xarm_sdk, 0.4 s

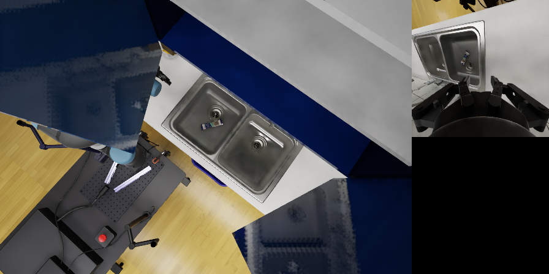R 463 90 244, 13 -40 -91, 4 92 -40, 54. Camera 172 -429 1480, 14 11 -98, 61 -79 0
arm.set_servo_cartesian([462.6, 89.9, 243.5, -156.5, 7.8, -178.8])
arm.set_gripper_position(543)

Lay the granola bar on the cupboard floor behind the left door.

arm.set_servo_cartesian([450.6, 104.0, 184.3, -140.3, -25.2, -179.9])
arm.set_gripper_position(701)
